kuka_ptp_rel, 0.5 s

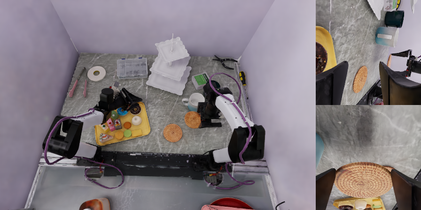R joints 10 82 59 -70 4 98, 220 -242 91, -3 -7 -100, -100 -3 3, 89. L joints -15 81 27 26 30 -65, 306 106 106, 61 -68 -40, 12 -42 90, 50. Camera -161 -13 972, 46 1 -89, 4 -100 1

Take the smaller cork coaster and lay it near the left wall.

R: PTP_REL {A1 8.00, A2 9.27, A3 11.64, A4 -2.69, A5 -1.42, A6 -2.81}
R: GRIP(82.1)
L: PTP_REL {A1 -10.66, A2 3.57, A3 -5.10, A4 16.94, A5 -3.45, A6 -11.96}
L: GRIP(50.1)
